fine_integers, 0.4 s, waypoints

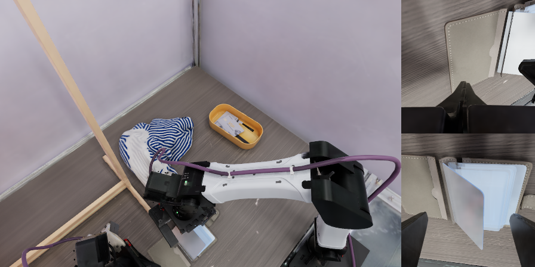R 278 -78 49, 11 16 -98, -10 -98 -17, 87. L 275 36 37, 6 -54 -84, -6 -84 53, 0. Camera 148 6 759, 38 -39 -84, -71 -70 0
27772,-7837,4894,-29674,1689,-1460,8688,27508,3635,3710,25758,-542,940,0

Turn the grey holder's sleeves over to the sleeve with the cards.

27279,-8401,4178,-30048,1421,-1243,8722,27906,2487,1414,25859,-474,1359,40
